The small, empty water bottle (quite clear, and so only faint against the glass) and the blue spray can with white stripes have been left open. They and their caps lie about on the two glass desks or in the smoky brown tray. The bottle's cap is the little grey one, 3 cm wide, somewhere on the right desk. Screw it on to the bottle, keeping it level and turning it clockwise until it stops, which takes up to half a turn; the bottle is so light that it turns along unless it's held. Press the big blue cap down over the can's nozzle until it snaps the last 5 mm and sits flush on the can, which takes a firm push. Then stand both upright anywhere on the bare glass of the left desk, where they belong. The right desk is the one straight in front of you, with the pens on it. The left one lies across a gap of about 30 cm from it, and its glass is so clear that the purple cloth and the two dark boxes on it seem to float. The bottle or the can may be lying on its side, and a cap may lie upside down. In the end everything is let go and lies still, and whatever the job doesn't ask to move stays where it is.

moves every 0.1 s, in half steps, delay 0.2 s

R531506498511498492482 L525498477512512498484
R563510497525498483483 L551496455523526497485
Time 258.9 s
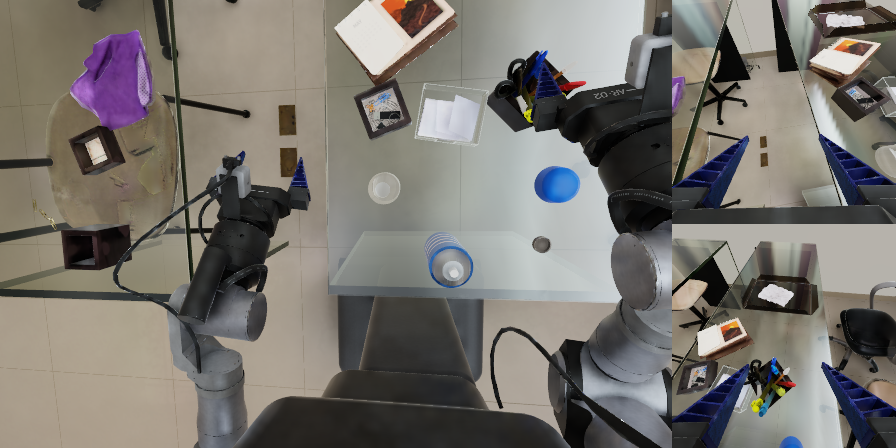C602 R556640287488561578598498517103e568632181 L444672258509561578599500489104e436623138

R602524480531498478490e578472368 L574502418525542492491
R618528468538494477500e594448352 L593494404530554486500
R606548434529496482500 L592498396524562485500
R588554410522500489500 L591494400518566484500
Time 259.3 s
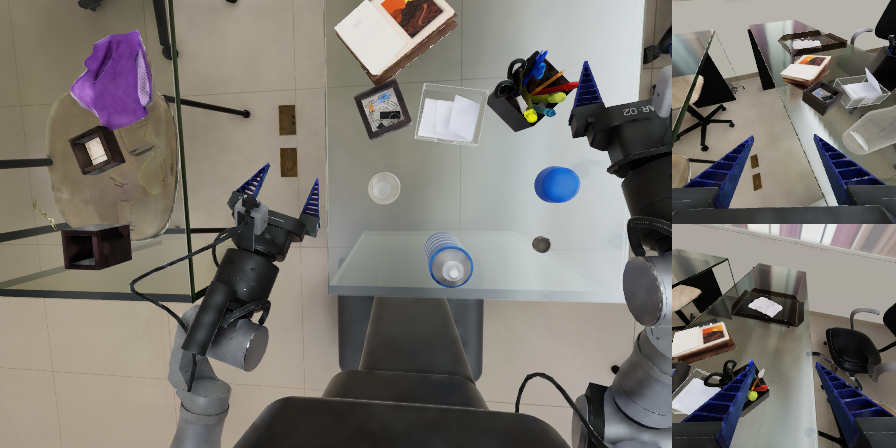C602 R572641285491541591596480519087e578626160 L459668246536541584592499461088e417611134

R546562391510500497500 L591490412516570484500
R507568384 L593490418512572484500
R476568383495498507500 L597494429512572486500
R462566387492496513500 L604494436512572486500
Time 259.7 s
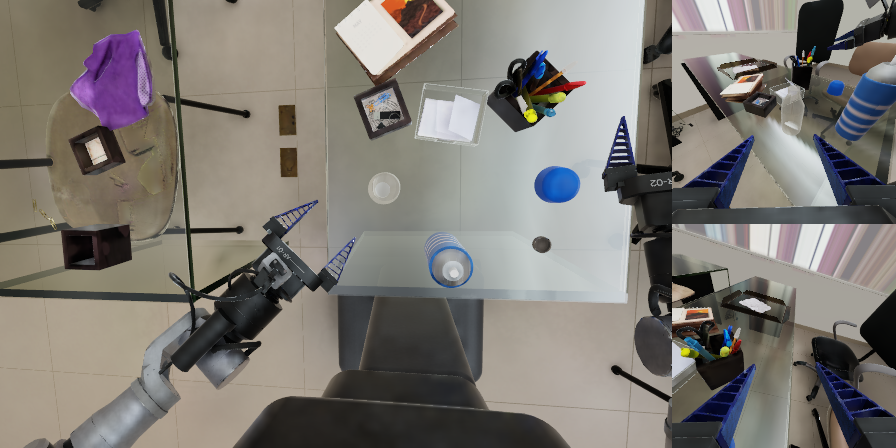C602 R583650269492530595595474517087e585613137 L476666229572526564567496426088e392599152

R455570391490492517500 L602496450510562487500
R453574394487490518500 L596498461509550491500
R460578411483490520500 L575496470507536493500
R468578429483490520500 L553496479505524495500
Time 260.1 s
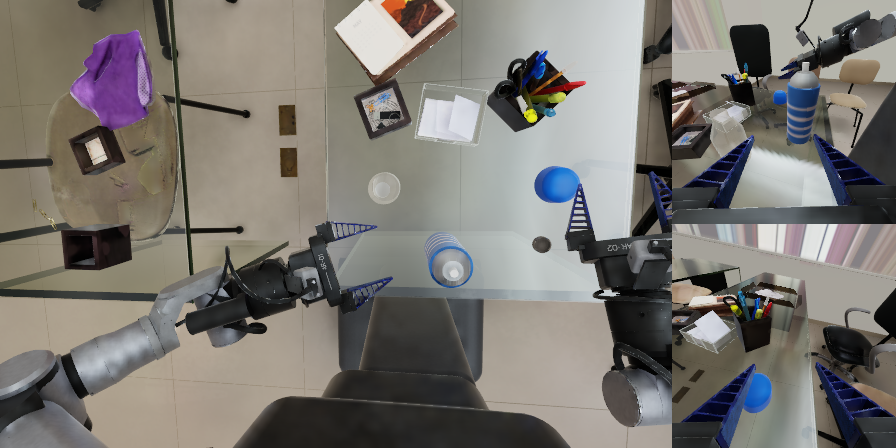C602 R575663247485533593596484521087e590600127 L497665217596515525526498403088e389602178

R482562455488492514500 L526500490503512496500
R488548472491494509500 L508500497
R494524489495496503500
R498508498
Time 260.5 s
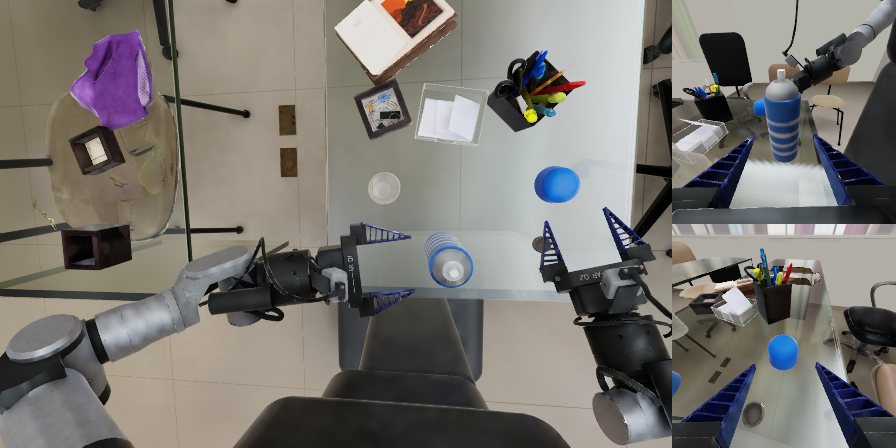C602 R569676234475540588596498528087e598594130 L506664213599511511512500401088e394606187

hold
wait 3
R495508520 L524502503
R490518541 L545504509
R486522557 L561506511
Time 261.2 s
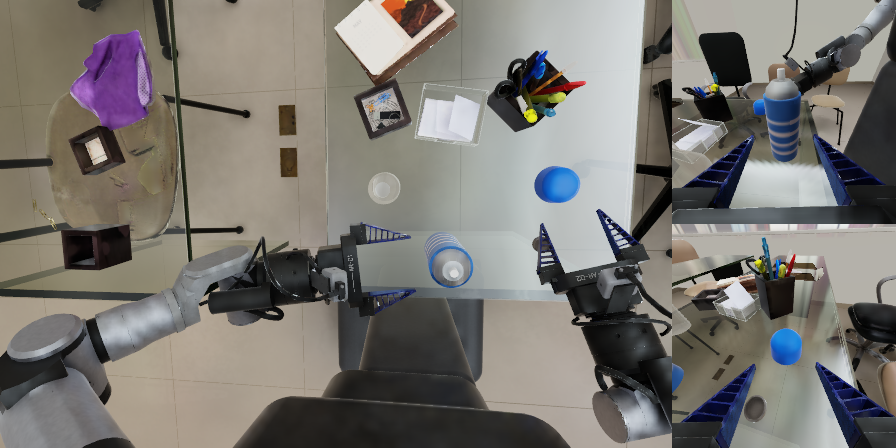C602 R569679234474541587596499529087e599596132 L507664213599511511511500401088e395607188

R485526561 L565510511
R488522555 L557506508
R490518545 L546506507
R492514529 L530506504
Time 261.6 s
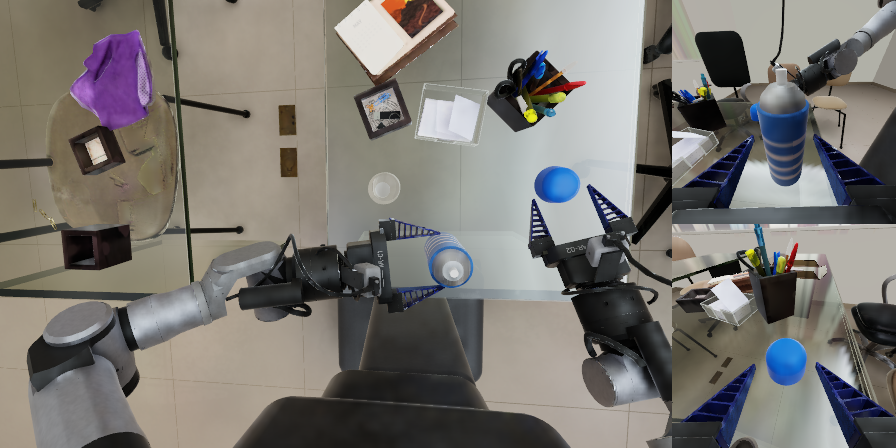C602 R566683244474541587596499529087e597604137 L519665215599510511511500401088e401613190

R493508517 L520504503
R497506506 L508504501
hold
hold
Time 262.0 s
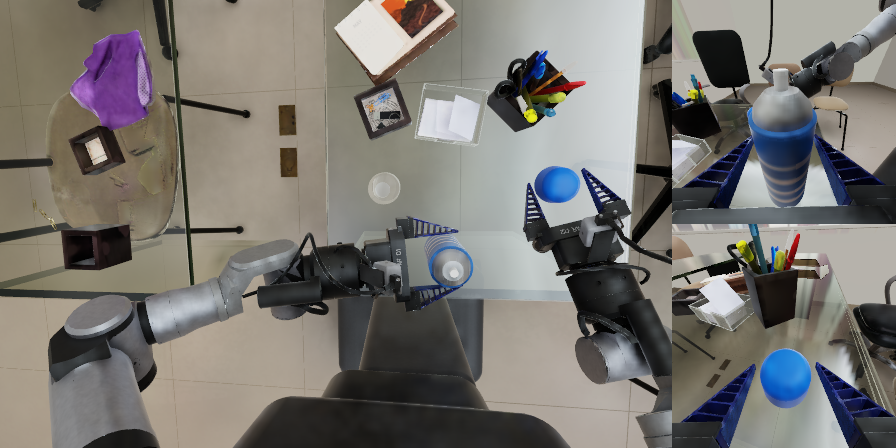C602 R565686250474541587596499529087e596609140 L525666216599510511511500401088e405616191

hold
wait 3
R500500500500500500460 L498500500500500500460
R500500500500500500460 L500500500500500500460
R500500500500500500460 L500500500500500500460
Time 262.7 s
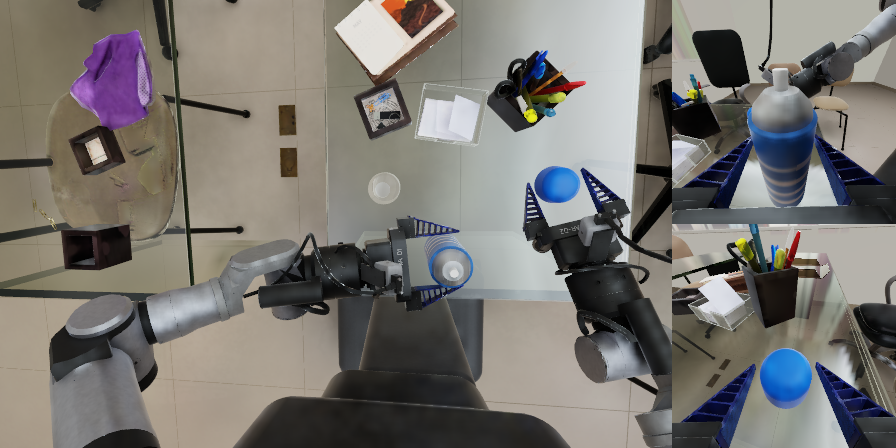C602 R565686250474541587596499529080e595609141 L525666216599510511511500401082e405616191

R500500500500500500460 L500500500500500500460
R500500500500500500460 L500500500500500500460
R500500500500500500460 L500500500500500500460
hold
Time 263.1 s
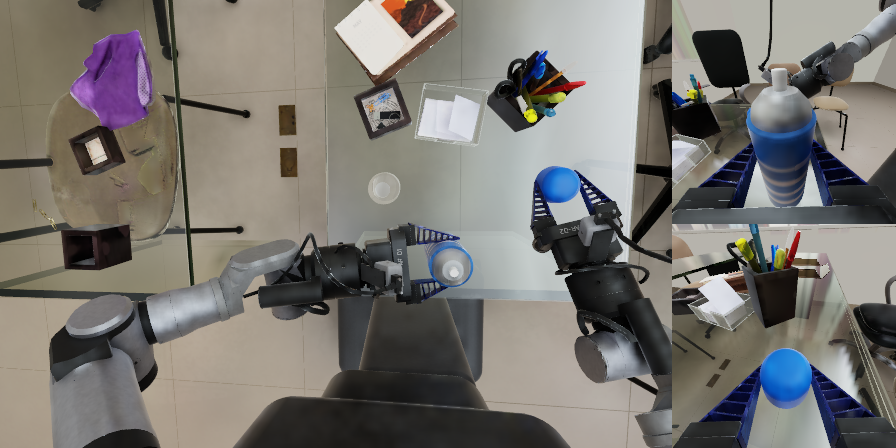C602 R565686250474541587596499529062e595609140 L525666216599510511511500401065e405616191

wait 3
R496466501502498500490 L499466504
R492432501 L499432506502500498490
R467398505512486502490 L500394542512494488490
R442382508521476505490 L498382572519488480490
R428380512523470505490 L487406607516484484490
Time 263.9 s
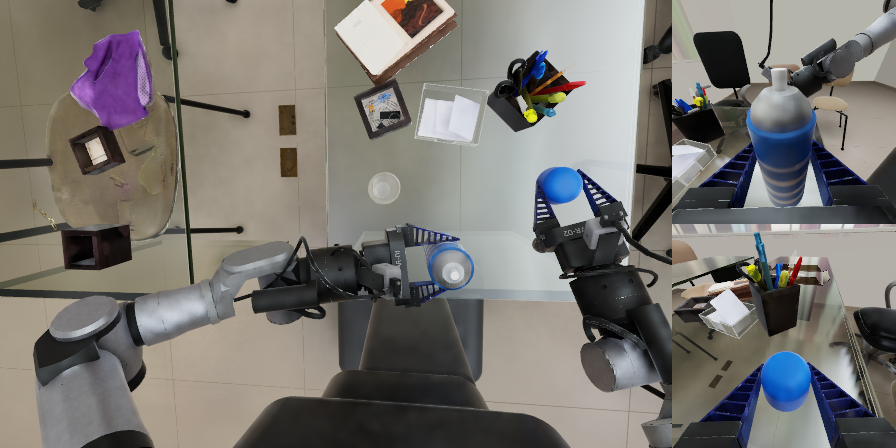C602 R562677250471539587595499532062e597606138 L525658218599510512512502401065e402613192

R423386513521468505490 L480430622514482488490
R418392535520466503490 L467450635511482495490
R414402552518466503490 L459460631506484499490
R411416570512468502490 L436478622503484505490
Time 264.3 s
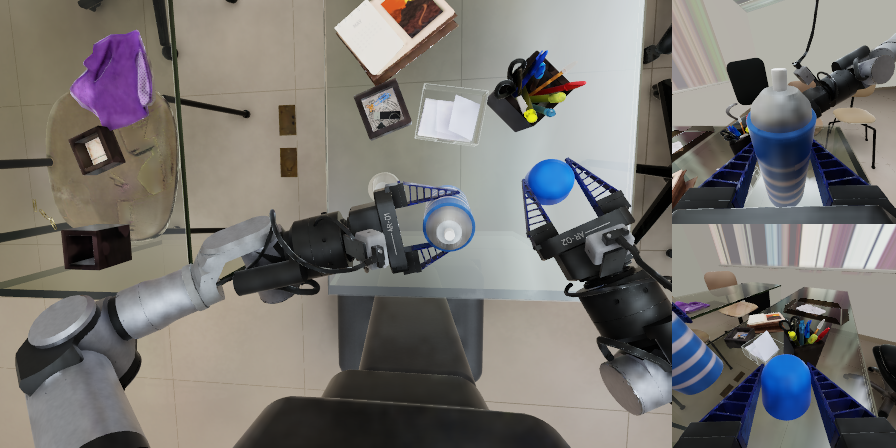C602 R548653254452524584586495551062e607599144 L521642239597500524524510403065e399610194

R410432580506470499490 L417492611501482508490
R400432577500470498490 L394518578497482510490
R394434566496470497490 L380532547493484509490
R383434540494472497490 L386548520489486508490
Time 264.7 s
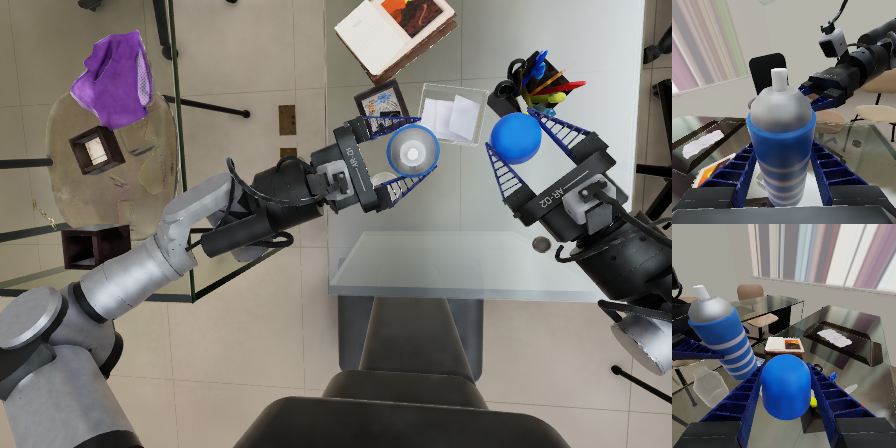C602 R530638268434519573573492568062e613602165 L507640263593504536535512407065e396604198

R378438519493472495490 L400544510489488506490
R372438494492474497490 L429532502492492503490
R371440482493476495490 L447522503495494503490
R372448465493478495490 L476508501
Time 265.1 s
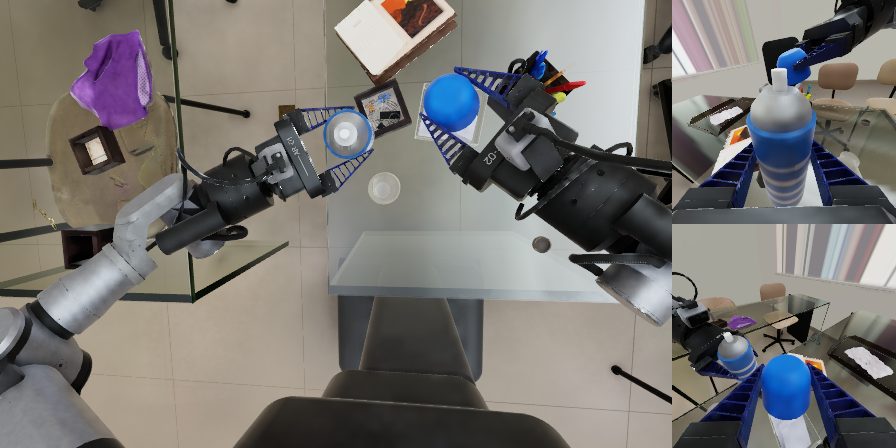C602 R506626275422525557558495581062e609606190 L485649267589512544543508410065e390598194

R375450458495482493490 L492500501
R391476456495486493490 L502492500
R407496460497486495490 L502492502
R451528479496492497490 L504492503
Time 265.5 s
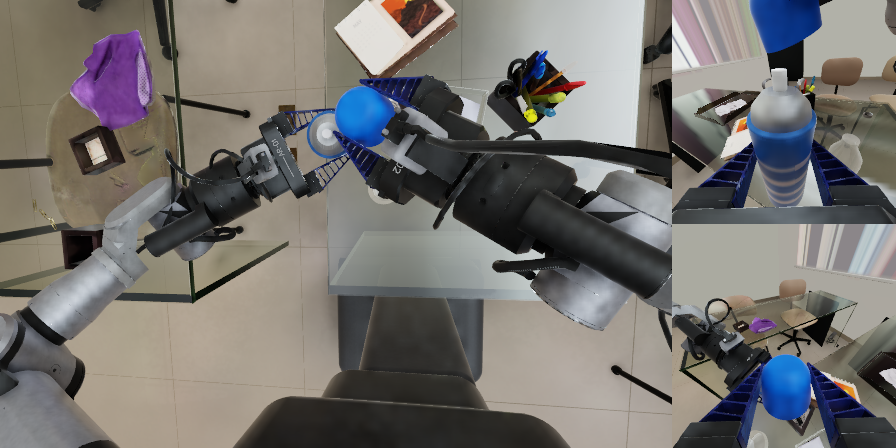C602 R481617268416532545546497589062e594613207 L480652267588514545544507411065e389596193

R484544496 L504492503
R502534502 L502494502
R504522499 L502494500
R506520499497502495490 L502494502
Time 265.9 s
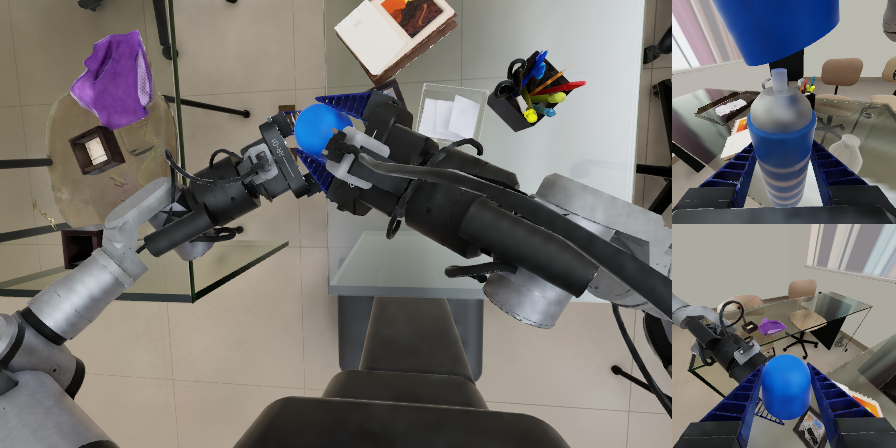C602 R471619265414532540541497591062e586616211 L480652267588514545545507411065e389596193

R506520499497502495490 L502494502
R507520497495500495490 L502494502
R507520497495500495490 L502496502
R508520499497502495490 L502496502
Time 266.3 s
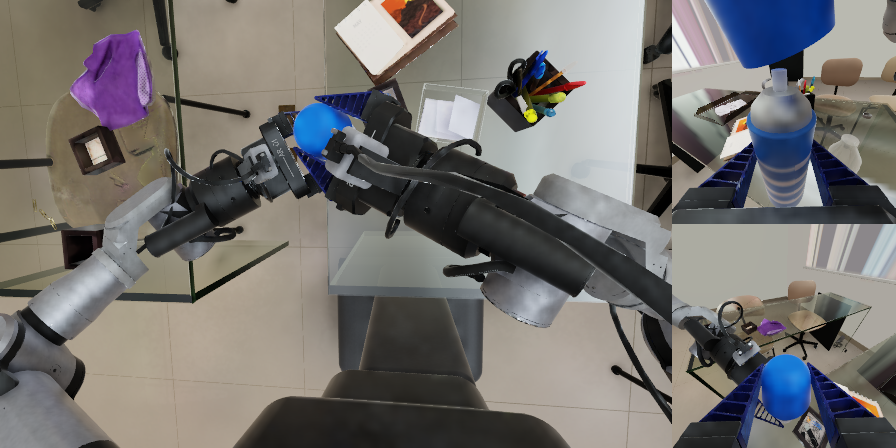C602 R471619265414531540542497591062e586617210 L480652267588514545544507411065e389597193

R510522501497502495490
R508522499495502495490
R508522499495502495490
R508522499497502495490
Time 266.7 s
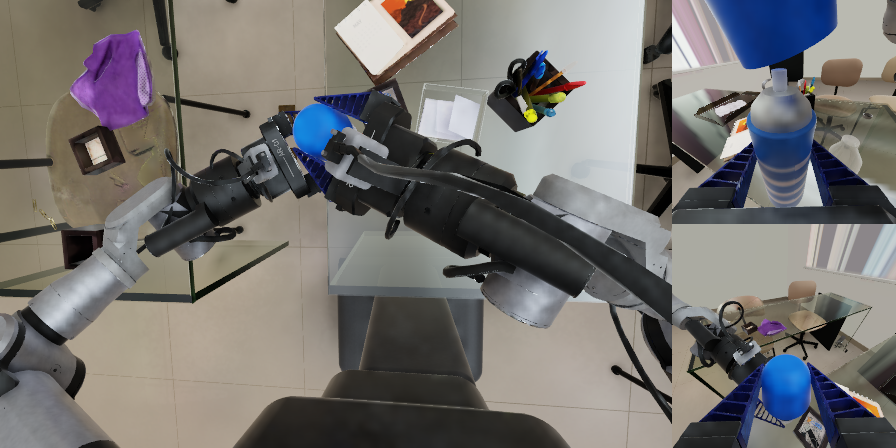C602 R471619265414531540542497591062e586617210 L480652267588514545544507411065e389597193

R508522499497500495490
R508522497495500495490
R508522499495502495490
R508522501495502493490
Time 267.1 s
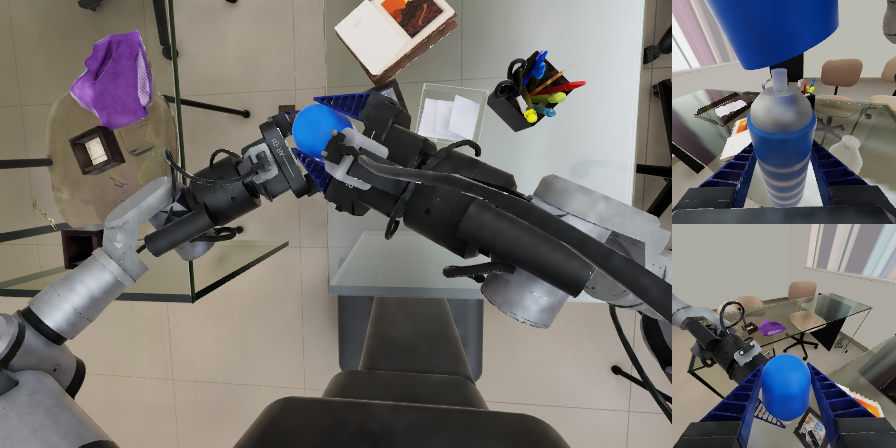C602 R471619265414531540541497591062e586617210 L480652267588514545544507411065e389597193

R508522499497502493490
R508522499497500495490
R508522497495500495490
R510522499495502495490
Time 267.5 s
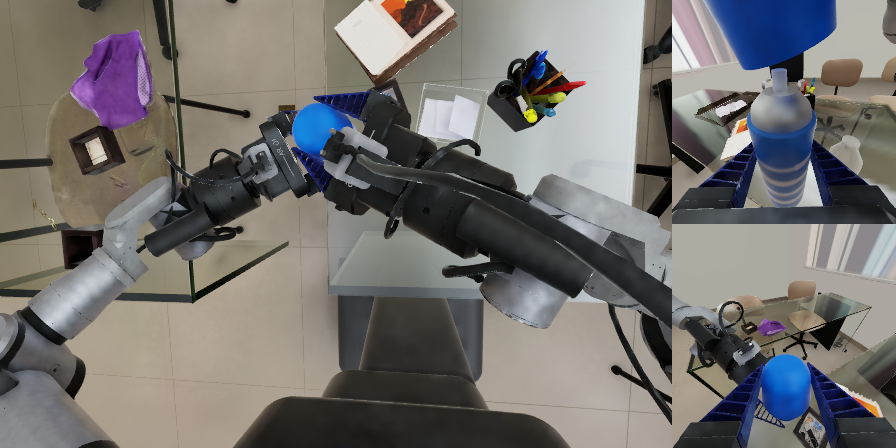C602 R471619265414531540542497591062e586617210 L480651267588514545544507411065e389597193

R510522499495502495490
R510522499497502495490
R508522499497502495490
R508522499495502495490
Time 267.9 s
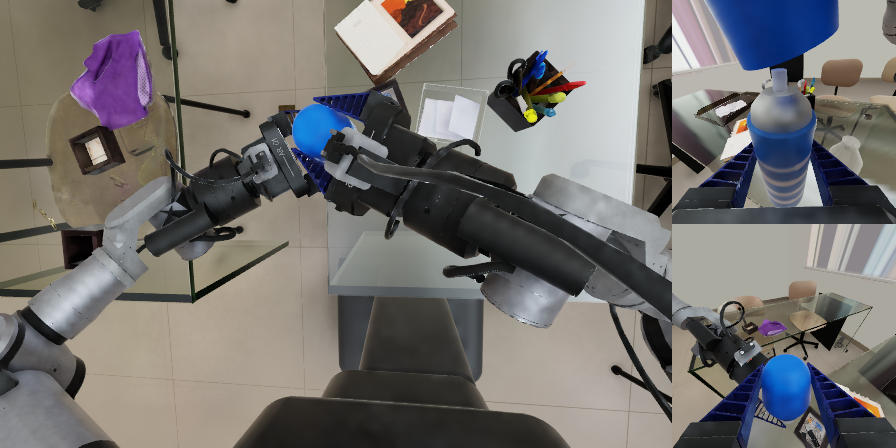C602 R471619265414531540541497591062e586617210 L480651267588514545544507411065e389597193

R508522499495500495490
R508522499495500495490
R510522501497502493490
R510522501497502493490
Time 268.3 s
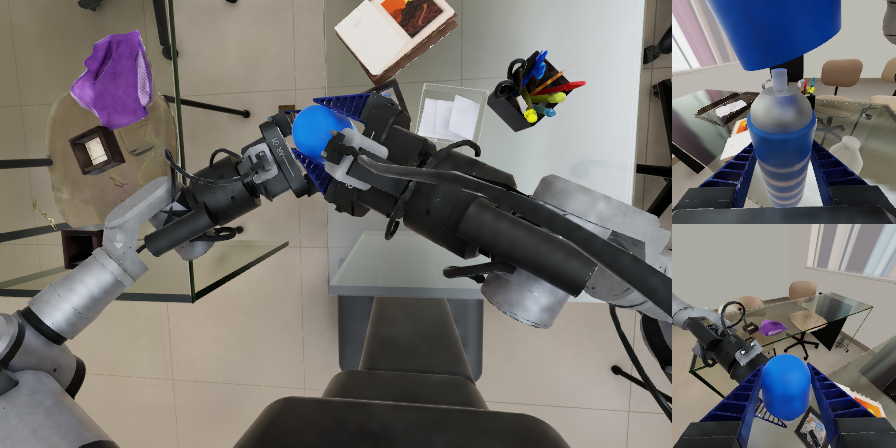C602 R470619264414531540541498591062e586617210 L480651267588514545544507411065e389597193

R508522499497502495490
R508522499495502495490
R508522499495500495490
R506522499495500495490
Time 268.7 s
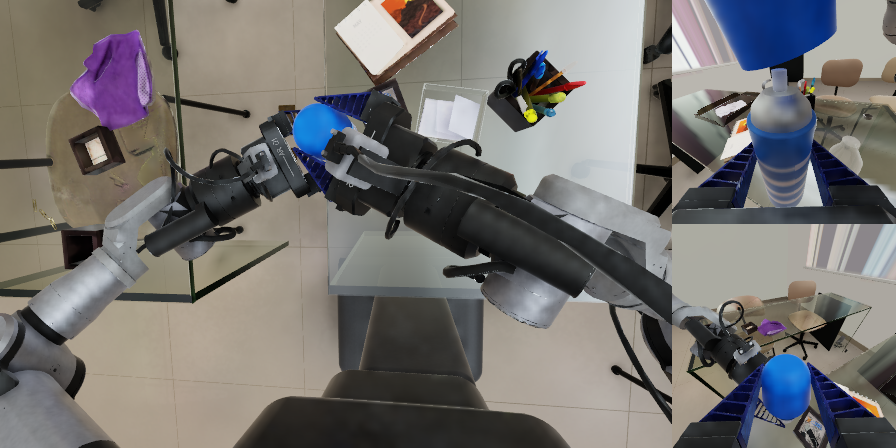C602 R471619265414531541542497591062e586617210 L480651267588514545544507411065e389597193

R508520501497502495490
R508520501497502495490
R508520499497502495490
R508520497497502495490
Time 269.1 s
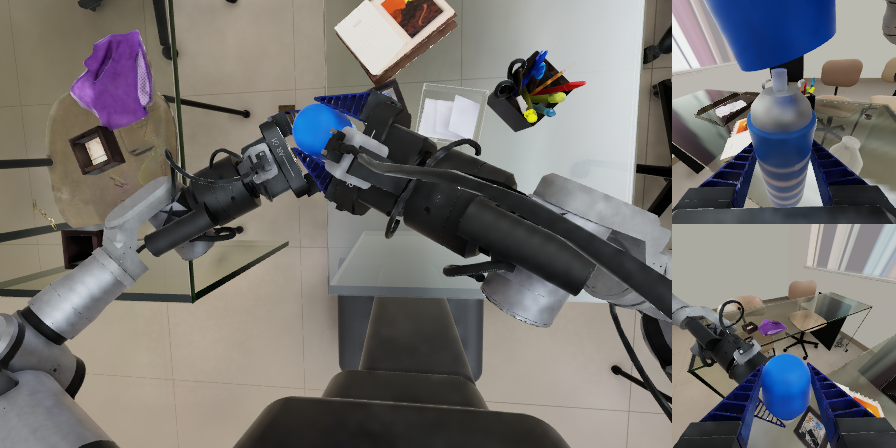C602 R471619265414531540541497591062e586617210 L480651267588514545544507411065e389597193

R507520497495500495490
R507520497495500495490
R508520501497502495490
R508520501497502495490
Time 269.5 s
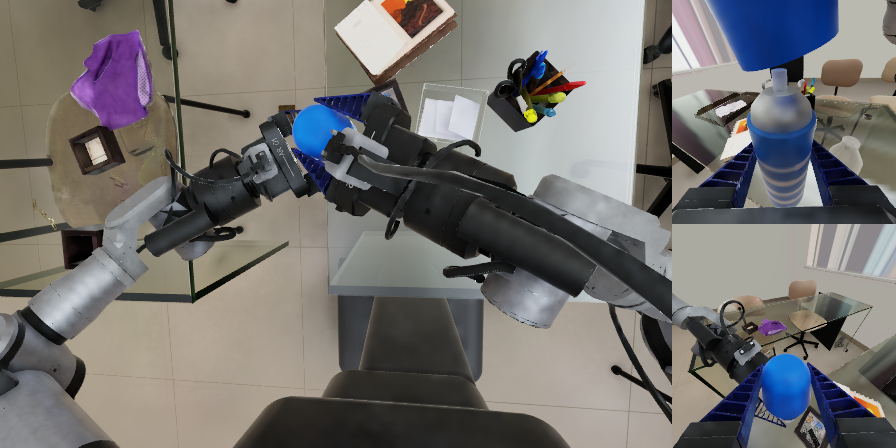C602 R471619265414531540541497591062e586617210 L480651267588514545544507411065e389597193

R508520499497500495490
R508520497497500495490
R508520499497502495490
R508520499495502495490
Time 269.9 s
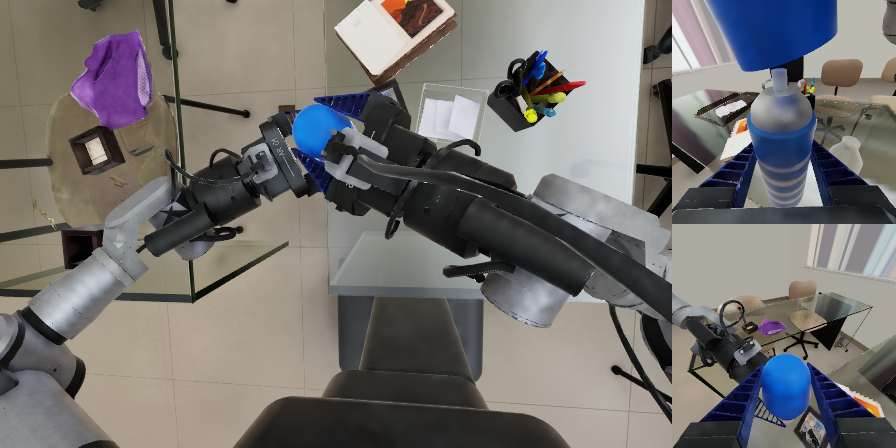C602 R471619265414531540541497591062e586617210 L480651267588514545544507411065e389597193

R506520499495502495490
R506520499495500495490
R508520499
R510520501
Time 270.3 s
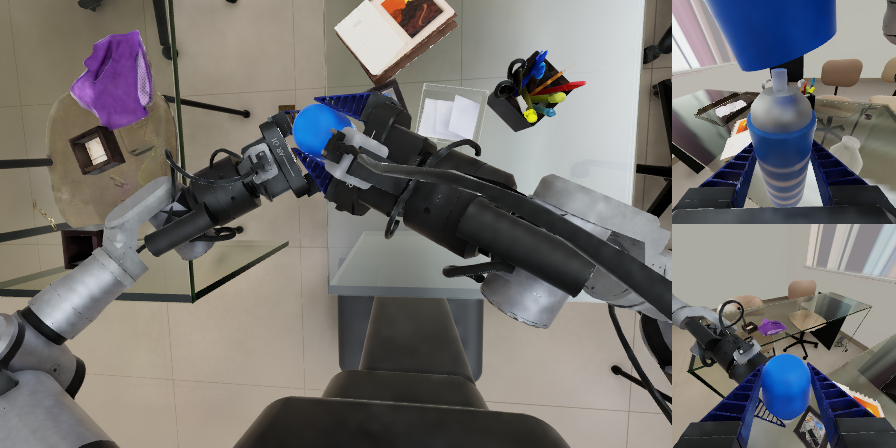C602 R471619265414532540542497591062e586617210 L480651267588514545544507411065e389597193

R510520501
R508520501
R508520501
R508510501503502507490
R508498501508502517490
R507494497510500528490
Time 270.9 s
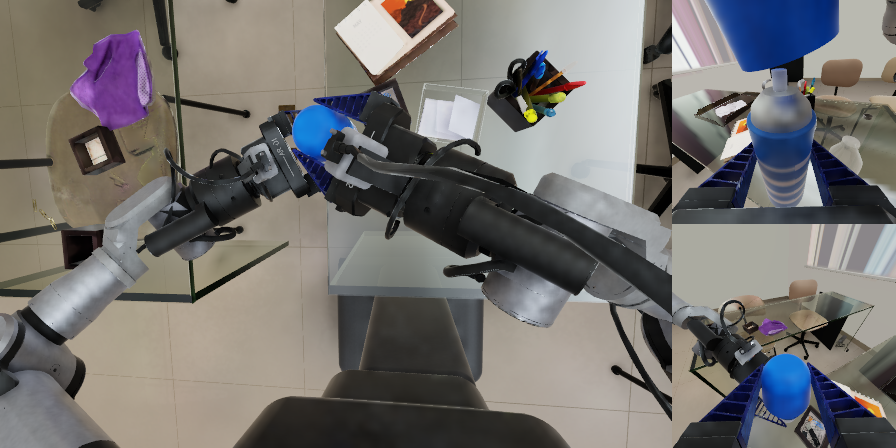C602 R471619265413529540541497591062e587617208 L480651267588513545544507411065e389597193

R504490499513500534490 L498504498
R506500499512502532490 L498506498
R506502499512500532490 L498506498
R504506499506500517490 L498506498
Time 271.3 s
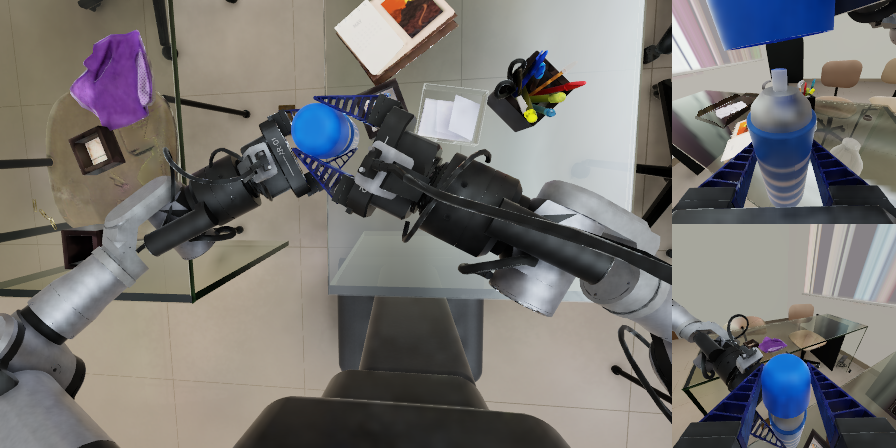C602 R471616265410507542542497591062e591619201 L481651267588513545544507411065e389597193

R504510501 L498504498
hold
hold
hold
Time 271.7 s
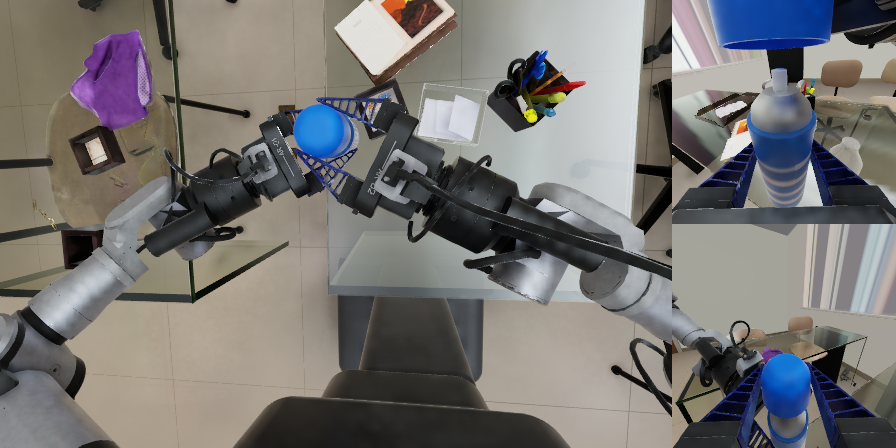C602 R472616264409496542542498591062e593618199 L480651267588513545545507411065e389597193

hold
R502508500502500502490
R504514501
R502522500
R500520502
R500514502
